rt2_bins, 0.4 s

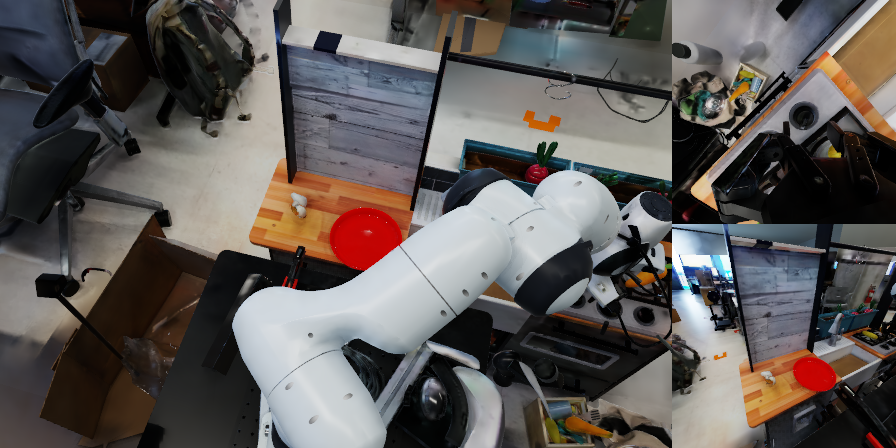R 507 -479 75, -1 1 -100, 69 73 0, 51. Camera -185 -96 1265, 50 15 -85, 29 -96 0

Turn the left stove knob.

0 129 128 118 128 128 128 106
